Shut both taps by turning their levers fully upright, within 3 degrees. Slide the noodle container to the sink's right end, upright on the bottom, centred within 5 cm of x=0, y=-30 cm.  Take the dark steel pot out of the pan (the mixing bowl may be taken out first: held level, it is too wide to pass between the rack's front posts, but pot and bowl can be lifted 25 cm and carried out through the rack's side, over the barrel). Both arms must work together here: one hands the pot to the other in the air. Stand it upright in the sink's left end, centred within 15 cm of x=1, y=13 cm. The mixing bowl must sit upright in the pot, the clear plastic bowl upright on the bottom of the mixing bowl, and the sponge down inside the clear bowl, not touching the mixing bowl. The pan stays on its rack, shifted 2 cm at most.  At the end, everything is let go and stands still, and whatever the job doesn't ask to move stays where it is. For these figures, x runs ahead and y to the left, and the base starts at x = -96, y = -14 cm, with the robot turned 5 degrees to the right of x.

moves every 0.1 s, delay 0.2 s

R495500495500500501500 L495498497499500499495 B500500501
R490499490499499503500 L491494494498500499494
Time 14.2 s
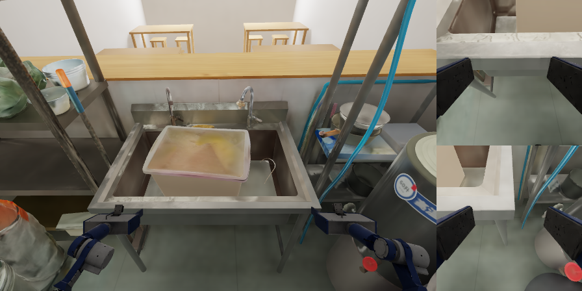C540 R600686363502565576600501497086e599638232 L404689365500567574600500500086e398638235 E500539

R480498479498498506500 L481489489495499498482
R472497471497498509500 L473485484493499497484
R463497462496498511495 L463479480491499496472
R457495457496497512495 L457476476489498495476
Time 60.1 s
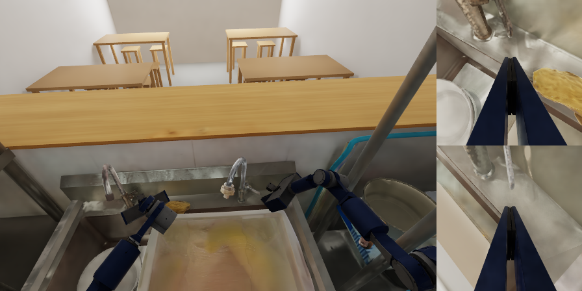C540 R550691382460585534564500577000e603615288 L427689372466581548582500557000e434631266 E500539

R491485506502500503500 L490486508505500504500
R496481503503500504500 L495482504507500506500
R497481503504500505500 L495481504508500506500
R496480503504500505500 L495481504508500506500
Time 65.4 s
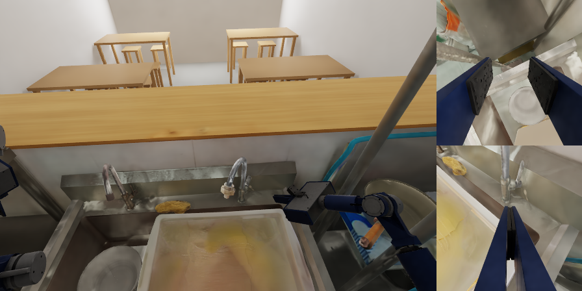C540 R555661363448566554572500570000e622630257 L341629327461592499534515593040e386613288 E500539

L458449499498485509500
L458449499497486509500
L459450499498486509500
L465456499499488507500
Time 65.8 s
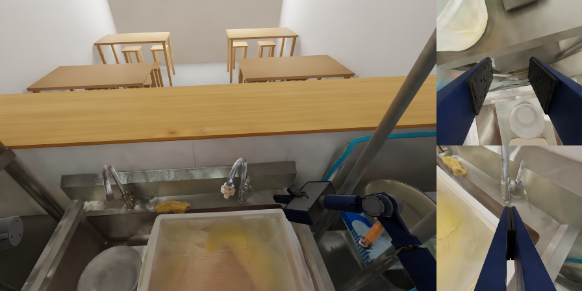C540 R555661363448566554572500570000e622630257 L324607327452586486510522597040e377596297 E500539

L470463500498490506500
L479474500499493504500
L488483499500495503500
L494492499
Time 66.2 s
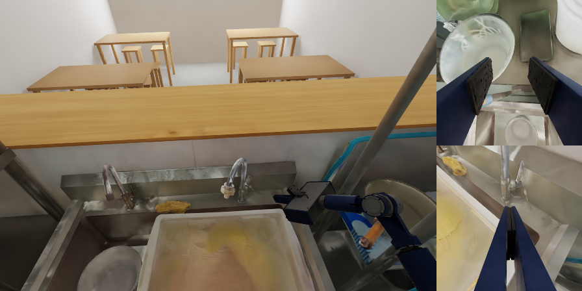C540 R555661363448566554572500570000e622630257 L308589327446580474491524597040e370579302 E500539

L498499500
hold
hold
L496507499500502500500
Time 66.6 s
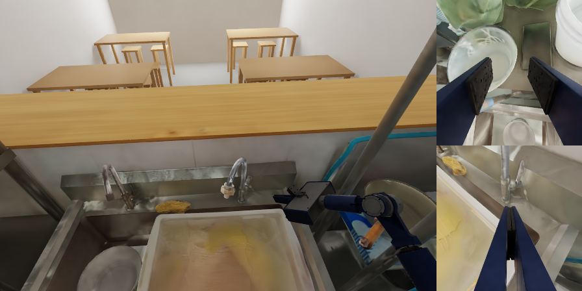C540 R555661363448566554572500570000e622630257 L307587327446579473488524596040e369577302 E500539

L493513498500504500500
L487523496500506500500
L482530495500507500500
L483529493499504500500
L484525493
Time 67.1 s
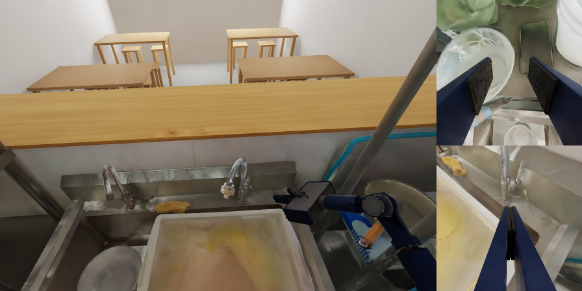C540 R555661363448566554572500570000e622630257 L301595326443579478495524597040e367583298 E500539

L487520494
L489516495
L494508498500501500460
L499502499500501500460
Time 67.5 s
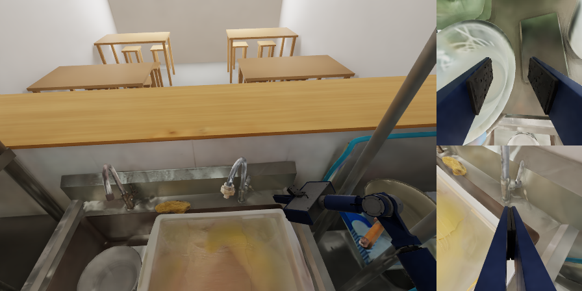C540 R555661363448566554572500570000e622630257 L296603324443579478496524597040e366588294 E500539

L500501500500500500485
L500500500500500500491
L500500500500500500491
L500500500500500500491
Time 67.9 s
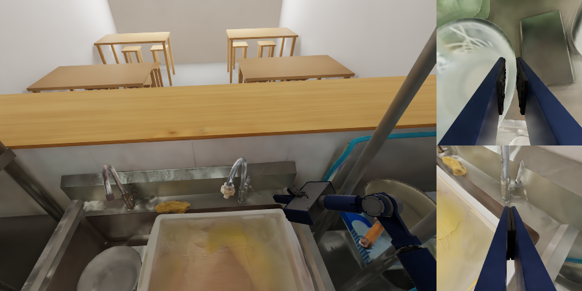C540 R555661363448566554572500570000e622630257 L295605324443579478497524597010e365589293 E500539

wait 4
L500494502
L499487503
L501474509500504500491
L503464514500508500491
L509464521501517500491
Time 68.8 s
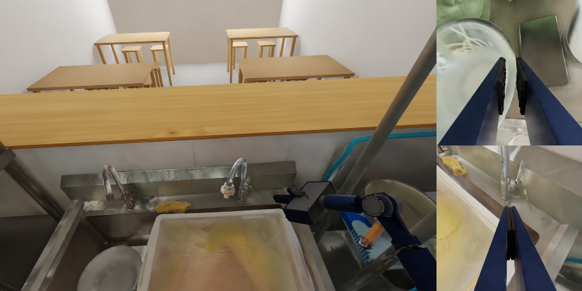C540 R555661363448566554572500570000e622630257 L295601325443579479499524597010e365587295 E500539

L515467526501525500491
L527478529500528500491
L536487531500529500491
L545502531500528500491
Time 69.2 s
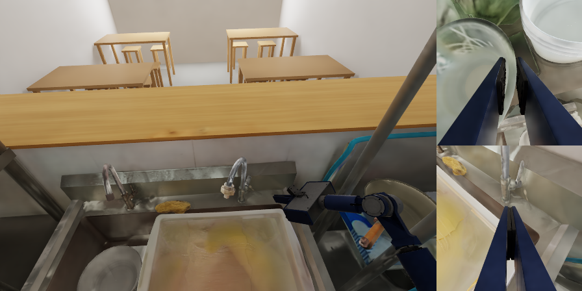C540 R555661363448566554572500570000e622630257 L301586334439579497527524593010e365581297 E500539

L552513531500526500491
L555517530500525500491
L555518529500524500491
L555518529500524499491
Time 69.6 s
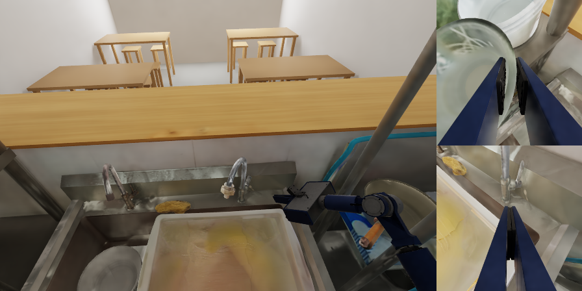C540 R555661363448566554572500570000e622630257 L321587347443579523562524574010e370588298 E500539

L555518529500524499491
L555518529500524500491
L555518529500525500492
L555519528500525500491
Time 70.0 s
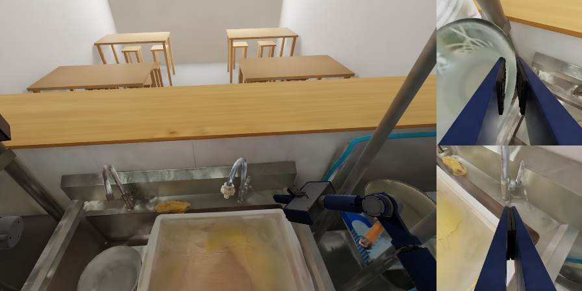C540 R555661363448566554572500570000e622630257 L346594359455579541585524547010e379597299 E500539

L556519527499524500491
L554524519499527500491
L553528512500529500492
L544535496500529500492
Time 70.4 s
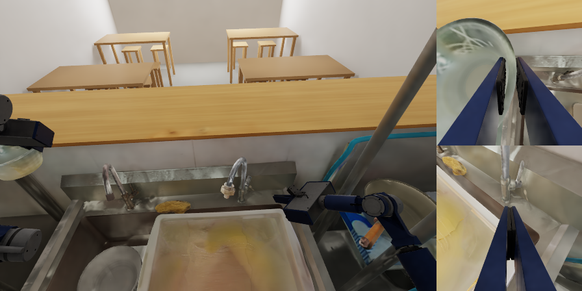C540 R555661363448566554572500570000e622630257 L370602371474579555596525510010e385605297 E500539

L537540484500529500491
L528544470500528499492
L520545460500526499492
L514547455499524500492
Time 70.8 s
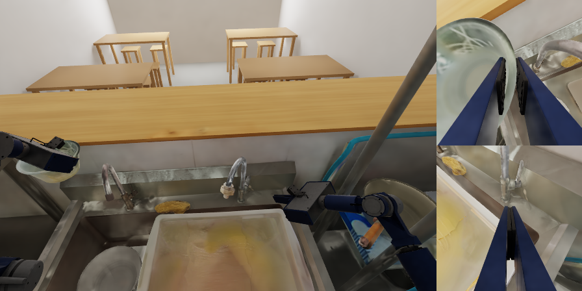C540 R555661363448566554572500570000e622630257 L390620365505579561589524461010e385618281 E500539

L511546452499524500492
L510544452499523500492
L510544453499522500492
L510544452499523499492
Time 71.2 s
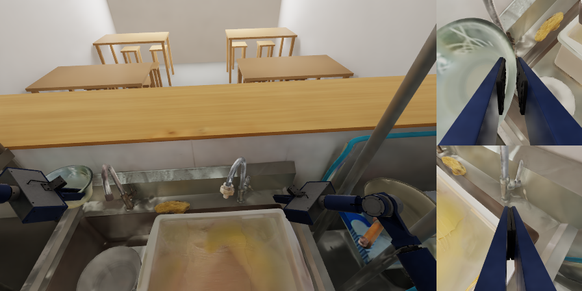C540 R555661363448566554572500570000e622630257 L394637348524579556572525435010e383628259 E500539

L510544452499523499492
L511544452499523500492
L510544452499522500492
L509546455499521499492
